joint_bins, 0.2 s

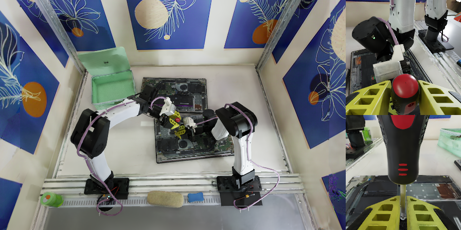R joints 24 120 32 65 -69 -21, 250 -23 57, -7 99 -14, 100 7 -2, 5. L joints -31 103 69 -25 66 54, 253 -29 170, -30 -88 -36, -95 29 8, 30. Camera -164 -9 951, 50 0 -86, -2 -100 -1

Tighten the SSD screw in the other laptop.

129 128 128 130 129 128 5 128 130 130 125 129 132 0
